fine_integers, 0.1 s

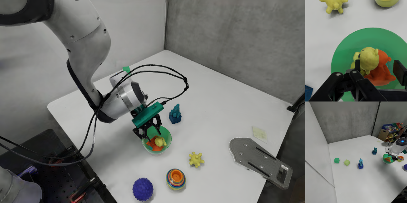R 522 -115 106, 13 -49 -86, -95 17 -25, 56. Camera 195 -399 750, 53 49 -69, 69 -72 2
52224,-11520,10648,17578,-22338,7202,5624

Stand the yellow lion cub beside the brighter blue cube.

53384,-12954,8114,17727,-22300,7150,5659
